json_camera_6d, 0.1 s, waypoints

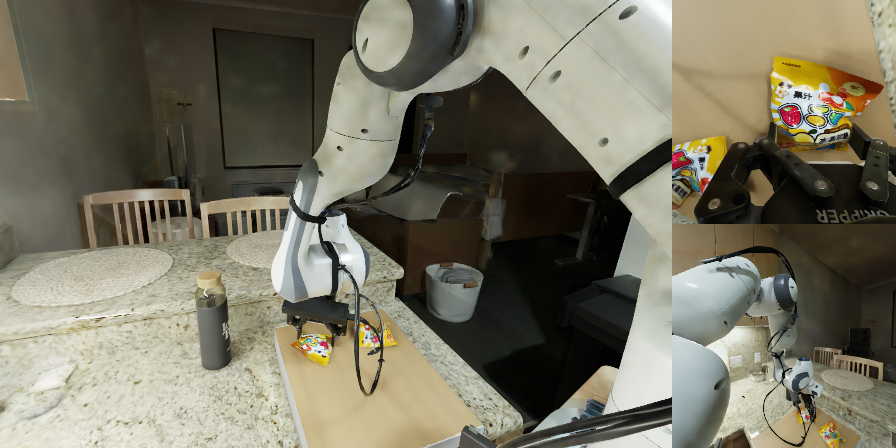R -49 287 803, -9 91 41, -98 -15 13, 80. Camera 443, 2 -95 -30
{"arm": {"position": [-0.049, 0.287, 0.803], "rotation": [-0.182, 0.392, -0.902, -0.979, -0.153, 0.131], "gripper": 0.080}}

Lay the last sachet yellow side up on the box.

{"arm": {"position": [-0.048, 0.285, 0.799], "rotation": [-0.178, 0.384, -0.906, -0.980, -0.148, 0.129], "gripper": 0.041}}
